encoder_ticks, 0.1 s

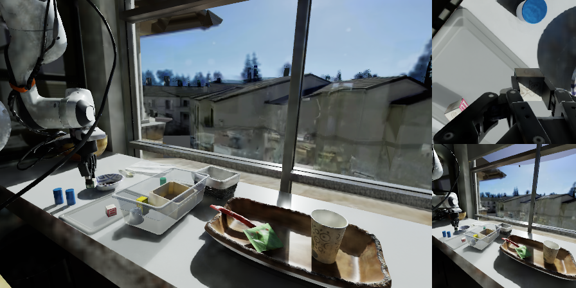R joints 37 20 2 -129 -6 151 89, 418 347 100, 2 0 -100, 72 69 1, 30. Camera -13 -469 435, 84 49 -22, 50 -86 2
2469,2281,2074,576,1983,3766,3066,30

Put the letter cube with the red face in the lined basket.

2410,2179,2050,571,2031,3661,3014,0
